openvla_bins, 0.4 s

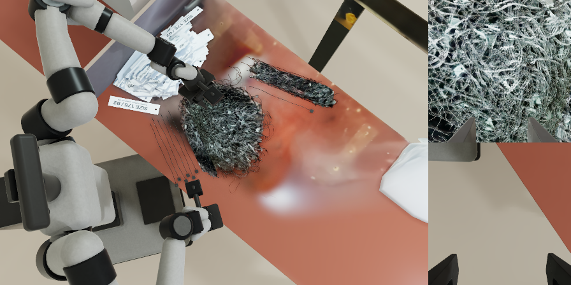R -32 226 1230, 0 17 98, 96 -27 5, 54. L -17 -120 1283, 39 55 74, -71 69 -13, 31. Camera 1368, 0 -18 -98

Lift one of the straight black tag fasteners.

75 71 146 127 126 116 156 128 128 128 128 127 128 84
